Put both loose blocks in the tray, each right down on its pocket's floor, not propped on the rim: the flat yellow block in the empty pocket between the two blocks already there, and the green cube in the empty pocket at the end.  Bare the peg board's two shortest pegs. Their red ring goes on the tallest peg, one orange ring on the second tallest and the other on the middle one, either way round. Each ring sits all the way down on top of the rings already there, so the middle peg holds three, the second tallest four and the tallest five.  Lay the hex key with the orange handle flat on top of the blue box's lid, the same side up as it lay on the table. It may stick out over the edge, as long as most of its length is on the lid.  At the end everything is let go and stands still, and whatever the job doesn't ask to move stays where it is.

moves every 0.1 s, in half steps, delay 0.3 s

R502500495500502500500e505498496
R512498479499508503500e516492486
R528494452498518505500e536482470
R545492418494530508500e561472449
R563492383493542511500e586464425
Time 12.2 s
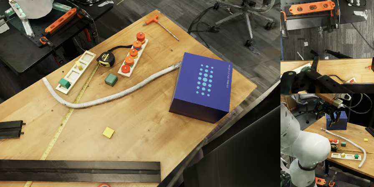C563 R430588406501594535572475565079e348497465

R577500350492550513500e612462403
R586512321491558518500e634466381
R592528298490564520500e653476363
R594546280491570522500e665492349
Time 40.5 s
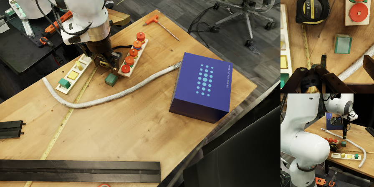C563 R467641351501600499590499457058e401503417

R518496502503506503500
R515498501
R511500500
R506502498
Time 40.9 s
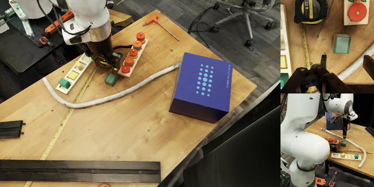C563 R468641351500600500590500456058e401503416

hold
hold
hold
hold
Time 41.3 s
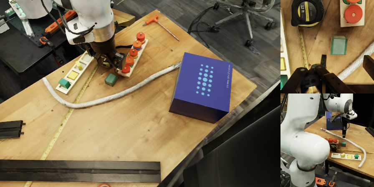C563 R469641351500600500589501454058e402504416

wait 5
R496508501
R496518499500502500500
R495544498500506500500
R494566494500508500500
R497578491497506499500
R500582487497504497500
R502570489
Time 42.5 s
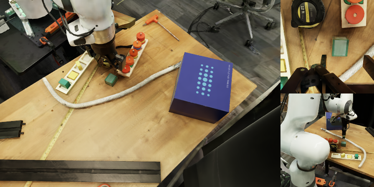C563 R469644351498600502588502453058e404505414

R504558488
R505542485
R505532485
R505522485
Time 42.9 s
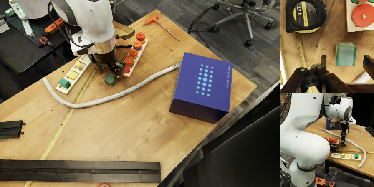C563 R468655352498600502588503452058e407509410

R505518485
R505512485
R504510486
R504508486
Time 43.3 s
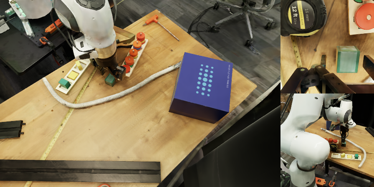C563 R468658352499600503587502452058e409511408

R502508487
R502508487
R502508489
R501508491
R502506495
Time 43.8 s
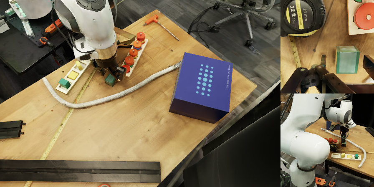C563 R468659351499600502587502452058e409512408

hold
hold
hold
hold
